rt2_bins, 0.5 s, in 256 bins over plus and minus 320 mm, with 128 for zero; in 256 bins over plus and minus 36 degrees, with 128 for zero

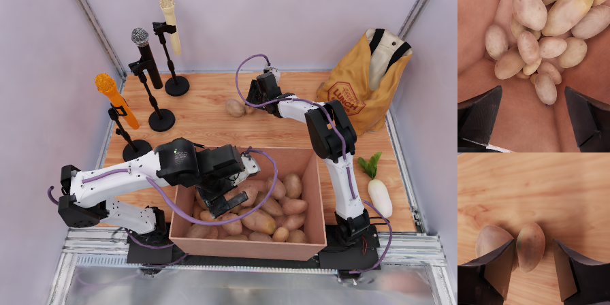R 532 -22 39, 74 27 -61, 1 -92 -39, 55. L 60 93 223, 16 -30 -94, -89 -45 -1, 91. Camera -200 15 947, 48 6 -88, 3 -100 -5

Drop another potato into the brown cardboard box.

0 128 128 128 128 128 128 114 128 129 128 129 129 127 1
